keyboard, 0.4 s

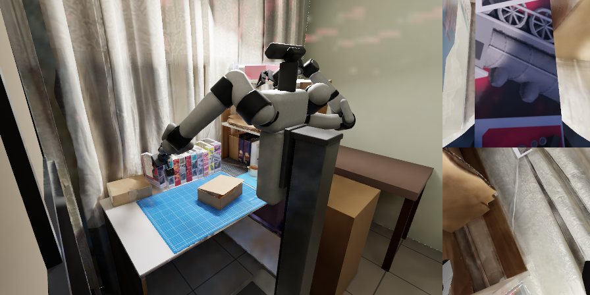R 221 96 1138, -52 62 59, -85 -40 -34, 89. L -367 506 1114, -57 65 50, -66 0 -75, 38. Camera 679, 0 34 94, 100 0 0

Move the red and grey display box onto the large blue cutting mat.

L> d31 r39 s30 x5
